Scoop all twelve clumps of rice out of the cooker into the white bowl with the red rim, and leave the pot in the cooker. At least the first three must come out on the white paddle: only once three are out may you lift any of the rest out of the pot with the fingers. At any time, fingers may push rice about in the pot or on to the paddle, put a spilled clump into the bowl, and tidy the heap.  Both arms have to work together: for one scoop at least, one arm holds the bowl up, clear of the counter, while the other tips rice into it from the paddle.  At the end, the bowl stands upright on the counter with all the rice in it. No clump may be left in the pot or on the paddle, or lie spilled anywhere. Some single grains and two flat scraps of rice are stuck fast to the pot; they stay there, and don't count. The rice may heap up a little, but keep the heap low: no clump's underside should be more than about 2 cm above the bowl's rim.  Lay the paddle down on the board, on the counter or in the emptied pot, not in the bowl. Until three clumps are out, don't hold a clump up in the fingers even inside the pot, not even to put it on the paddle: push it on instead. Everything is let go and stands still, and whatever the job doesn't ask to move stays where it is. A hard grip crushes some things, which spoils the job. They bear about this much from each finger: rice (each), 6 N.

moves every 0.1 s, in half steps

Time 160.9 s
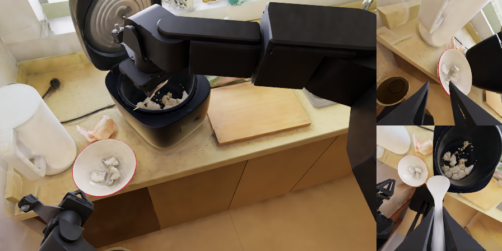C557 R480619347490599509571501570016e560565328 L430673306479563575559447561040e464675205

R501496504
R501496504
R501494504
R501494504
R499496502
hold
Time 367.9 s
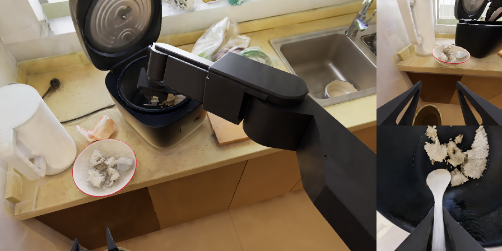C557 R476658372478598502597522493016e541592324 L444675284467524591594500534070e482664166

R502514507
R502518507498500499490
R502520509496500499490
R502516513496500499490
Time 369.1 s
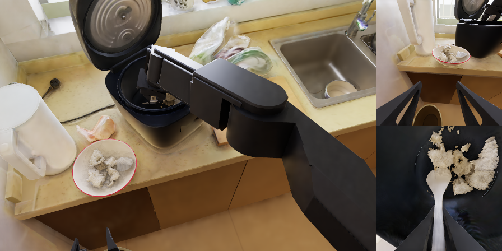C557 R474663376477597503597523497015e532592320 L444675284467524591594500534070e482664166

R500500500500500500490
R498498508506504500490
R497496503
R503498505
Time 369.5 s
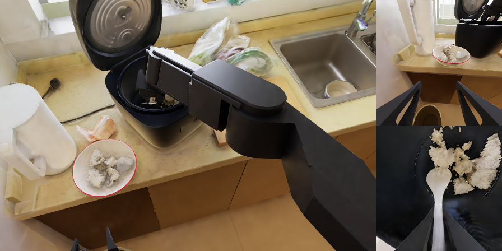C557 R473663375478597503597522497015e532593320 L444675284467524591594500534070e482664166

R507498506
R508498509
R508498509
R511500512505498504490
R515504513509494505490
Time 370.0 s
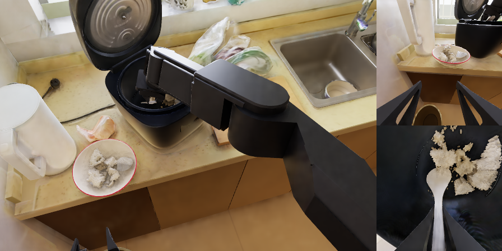C557 R473663376476597504597524499015e534593321 L444675284467524591594500534070e482664166

R516506511507494504490
R515506513507496504490
R516508517511496505490
R518508516510498503490
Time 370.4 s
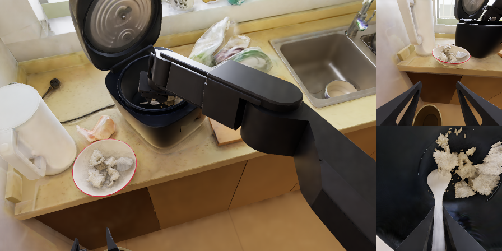C557 R474664376472596508596528505015e540595323 L444675284467524591594500534070e482664166

R500500500500500500490
R500500500500500500490
hold
hold
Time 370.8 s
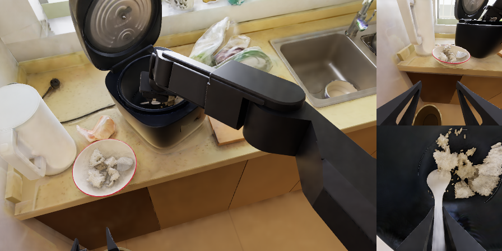C557 R474664376471596508596528506015e542596324 L444675284467524591594500534070e482664166

hold
R506486502498508501490
R508470500494514505490
R509460505498518508490
R504456509504516507490
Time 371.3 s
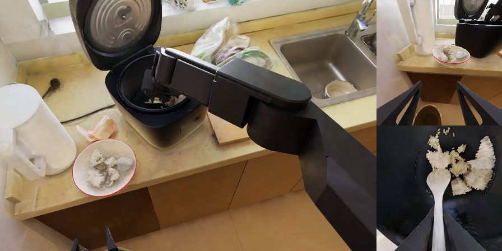C557 R476662376471595509595529494015e545596325 L444675284467524591594500534070e482664166

R497460512513514506490
R497466516517516505490
R498478520517514505490
R502494523517514505490
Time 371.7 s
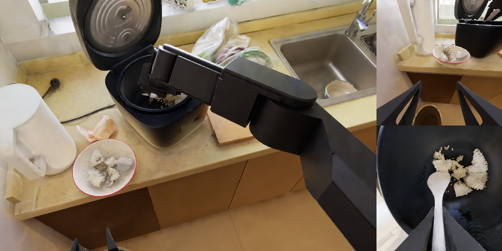C557 R475657378470593522593533488015e547596326 L444675284467524591594500534070e482664166

R507504527512516501490
R511508534506516500490
R515508548505518497490
R523510559506522495490
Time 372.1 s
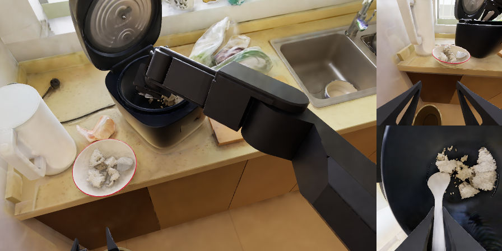C557 R471658379468591525592536483015e543598324 L444675284467524591594500534070e482664166

R534508554506520493490
R546500549506516493490
R552494544506512493490
R552494544506512493490
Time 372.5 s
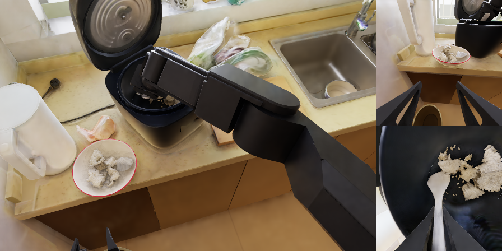C557 R469660380468591526591537481015e540598323 L444675284467524591594500534070e482664166

R550494544506512493490
R550494544506512493490
R552494544506512493490
R552494544506512493490
R550500544506512493490
R550506544508512494490
R552512542509512492490
R553512540509512492490
R500500500500500500490
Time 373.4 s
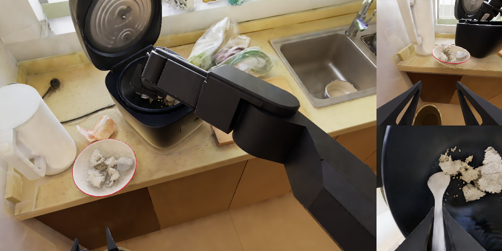C557 R469660381468591528591538482015e540598323 L444675284467524591594500534070e482664166

R500500500500500500490
R503500503
R503500503
R508498494494500505490
R512496487486500511490
R522496488480500511490
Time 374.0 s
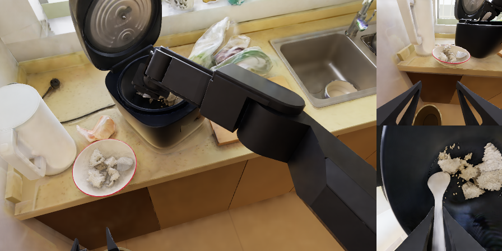C557 R470659380465591523589540479015e543599324 L444675284467524591594500534070e482664166

R522496488477498508490
R520494489477498502490
R523488500480500498490
R528486510489502495490
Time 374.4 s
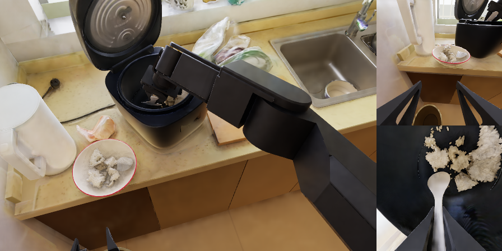C557 R475661376463593507589537474015e545598325 L444675284467524591594500534070e482664166

R526482512498502493490
R513486506
R506486508
R498484506
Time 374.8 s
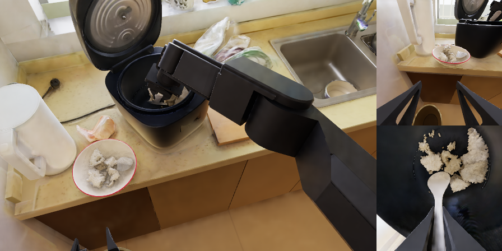C557 R478661377466594506590534472015e546596325 L444675284467524591594500534070e482664166

R496484505
R496484505
R497486503
R496492501
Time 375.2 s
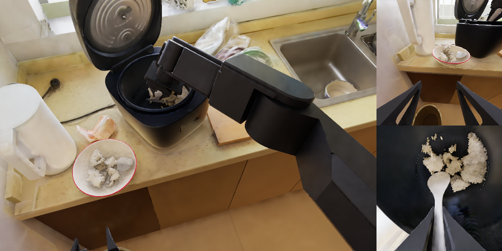C557 R478659378466594507590534473015e546595325 L444675284467524591594500534070e482664166

hold
hold
hold
R492492485514502494490
R487484471529506487490
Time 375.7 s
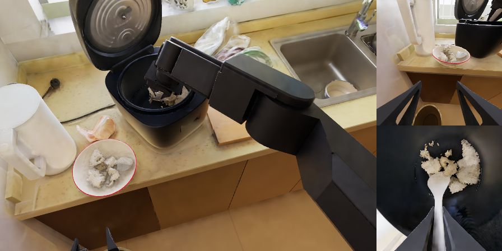C557 R478657378472595515591532472015e546596326 L444675284467524591594500534070e482664166

R476480468526500495490
R487492482516498501490
R501510502513502499490
R508518515513504499490
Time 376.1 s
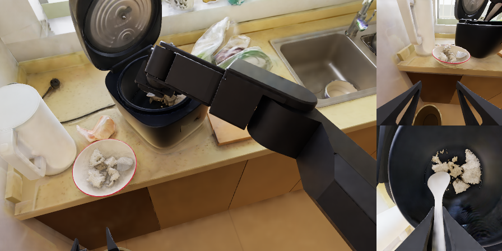C557 R475653377474592531591534477015e548598326 L444675284467524591594500534070e482664166

R509520519506504500490
R508520523499504502490
R510522530502506499490
R509524532507508498490
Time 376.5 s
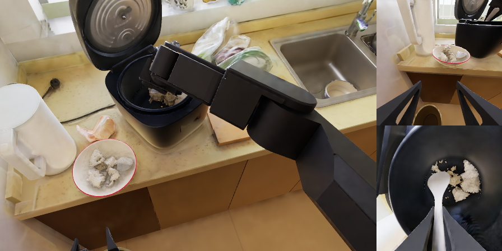C557 R477654383474590536590536476015e548599326 L444675284467524591594500534070e482664166

R497520526
R493522523496502501490
R501516517494504498490
R507504510499506496490
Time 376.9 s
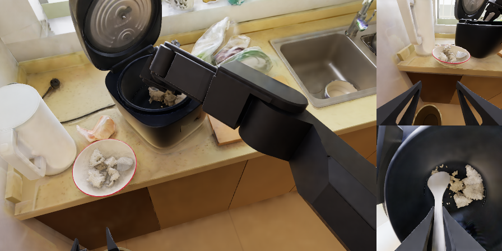C557 R477657387474590535590536475015e543598324 L444675284467524591594500534070e482664166

hold
R495502496
R495502496
R495502496
R495502496
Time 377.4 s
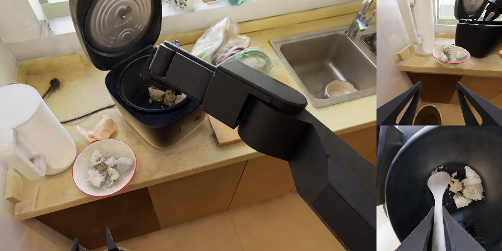C557 R477657388475590535590536475015e543598324 L444675284467524591594500534070e482664166

hold
hold
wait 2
R498506499
R501512498502500501490
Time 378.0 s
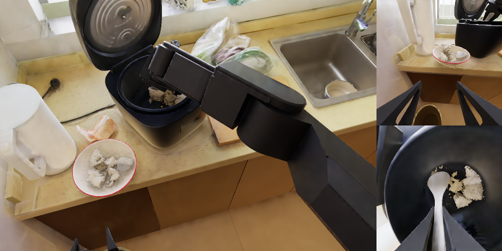C557 R477657388475590536590535474015e543598324 L444675284467524591594500534070e482664166

R501518498
R499518496502498501490
R502526492499500502490
R503530488494498505490
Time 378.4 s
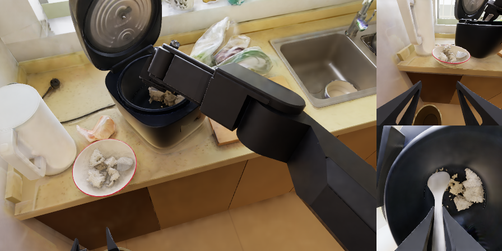C557 R476658388475589539590536475015e543599324 L444675284467524591594500534070e482664166

R505528491494498505490
R516520496490500507490
R523516498482498511490
R527514501480498513490
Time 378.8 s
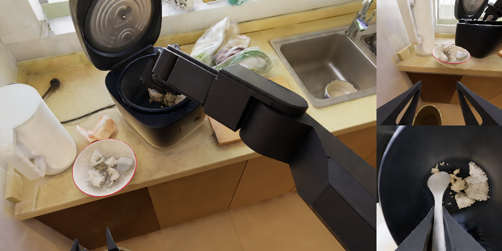C557 R476660387469590532589539476015e545600324 L444675284467524591594500534070e482664166

R527510500480500513490
R519506493483500510490
R517506492488500507490
R511506491489500503490
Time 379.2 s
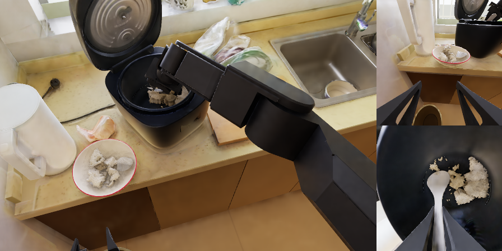C557 R477660385464590523587541474015e547599325 L444675284467524591594500534070e482664166

R509506490487498502490
R506504487489498501490
R507508490
R501504490
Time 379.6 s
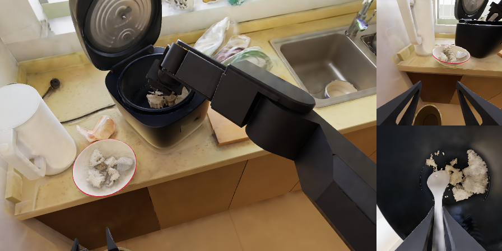C557 R478660383464591518587540472015e547599325 L444675284467524591594500534070e482664166

R498502487495496503490
R496500486491494502490
R498500487491492502490
R498496491494494500490
